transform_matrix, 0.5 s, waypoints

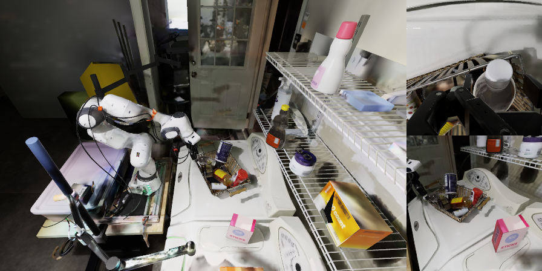R 325 49 113, 27 -2 -96, 6 100 0, 60. Camera 333 -837 1004, 3 78 -63, 100 -4 0
matrix: -0.960 0.060 0.273 0.325 0.056 0.998 -0.019 0.049 -0.273 -0.003 -0.962 0.113; gripper: 0.060

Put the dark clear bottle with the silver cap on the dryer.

matrix: -0.965 0.059 0.256 0.328 0.058 0.998 -0.011 0.051 -0.256 0.004 -0.967 0.108; gripper: 0.052
